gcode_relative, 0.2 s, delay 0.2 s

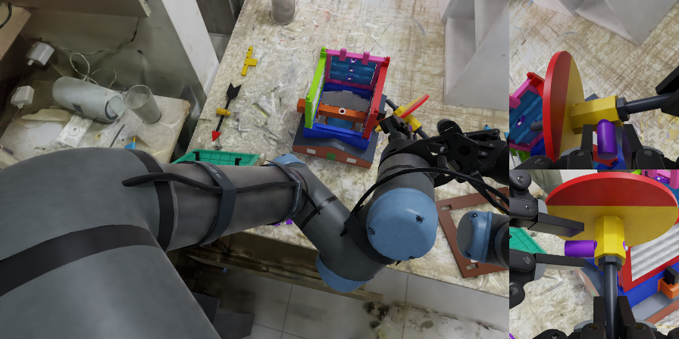R 445 -189 276, 41 76 -51, 83 -54 -14, 10. L 447 -130 300, 79 -14 -60, -53 -65 -54, 22. Camera 91 7 885, 36 21 -91, 23 -96 -13

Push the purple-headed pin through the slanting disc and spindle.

T1 G91 G1 X0.0 Y0.0 Z0.0 A0.0 B0.0 C0.0 S0.0
T2 G91 G1 X-8.6 Y4.5 Z4.5 A-0.1 B0.0 C0.5 S22.1
